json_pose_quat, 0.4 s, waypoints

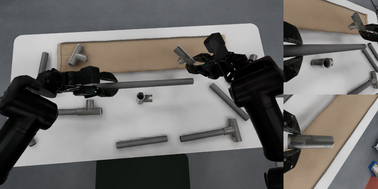R 622 -191 99, 44 38 -81, 69 -72 4, 32. L 513 118 139, 14 -65 -74, -99 -7 -13, 26. Camera 318 39 842, 22 -3 -97, -2 -100 3
{"right": {"position": [0.622, -0.191, 0.099], "rotation": [0.098, -0.881, -0.360, -0.291], "gripper": 0.032}, "left": {"position": [0.513, 0.118, 0.139], "rotation": [0.196, 0.666, -0.655, 0.300], "gripper": 0.026}}

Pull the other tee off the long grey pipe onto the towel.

{"right": {"position": [0.669, -0.200, 0.097], "rotation": [0.040, -0.934, -0.224, -0.276], "gripper": 0.000}, "left": {"position": [0.524, 0.064, 0.108], "rotation": [0.202, 0.639, -0.659, 0.341], "gripper": 0.000}}
